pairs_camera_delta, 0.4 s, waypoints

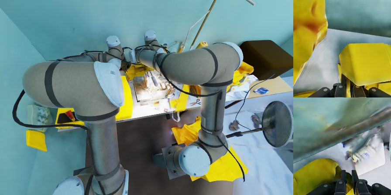R 47 -295 964, 10 32 94, 98 14 -15, 14. L -179 -230 904, 6 30 95, 94 -33 4, 9. Camera 740, 10 -49 -86

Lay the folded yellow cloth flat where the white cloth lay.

R: position x=-3 y=+8 z=+7 rotation rx=-1.1 ry=+0.3 rz=+0.4 grip=-14 | L: position x=-3 y=+5 z=+5 rotation rx=-0.8 ry=-0.2 rz=+0.2 grip=-9
